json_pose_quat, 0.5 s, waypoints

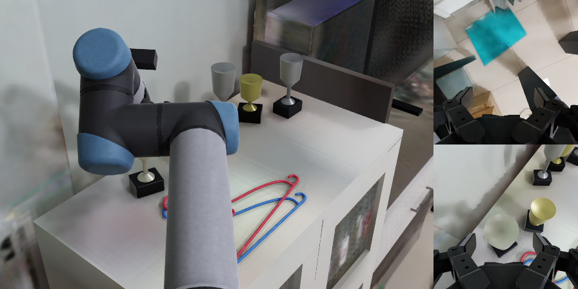R 373 -732 172, 20 -58 -79, -95 -32 0, 78. L 329 256 9, 0 -1 -100, -66 -75 1, 85. Camera -119 -2 724, 34 -75 -57, -91 -42 0
{"right": {"position": [0.373, -0.732, 0.172], "rotation": [0.186, 0.769, -0.552, 0.262], "gripper": 0.078}, "left": {"position": [0.329, 0.256, 0.009], "rotation": [0.004, 0.936, -0.353, 0.000], "gripper": 0.085}}

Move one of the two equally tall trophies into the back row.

{"right": {"position": [0.382, -0.747, 0.142], "rotation": [0.184, 0.770, -0.553, 0.260]}}
